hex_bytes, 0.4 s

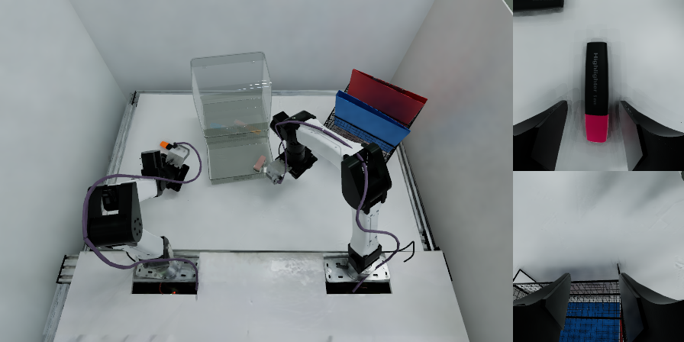R 165 858 505, 13 99 2, -68 8 73, 50. L -307 942 489, 14 73 66, 89 19 -41, 53. Camera 965, 0 88 48, 100 0 0

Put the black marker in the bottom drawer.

7037398207FD8098977148158057FD7FB81A80366D
